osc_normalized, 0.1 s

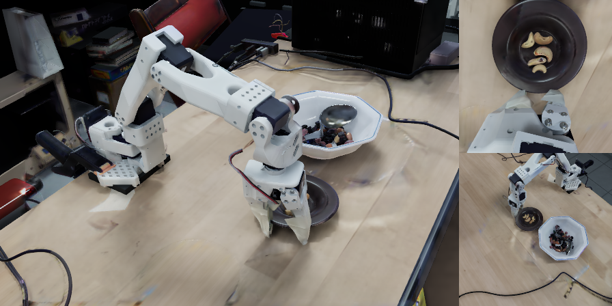R 253 -10 17, 2 1 -100, 96 26 2, 37. Camera 464 -387 430, -49 66 -57, 83 56 -7

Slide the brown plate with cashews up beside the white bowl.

[0.001, -0.003, 0.000, 0.000, 0.000, 0.000, 0.38]
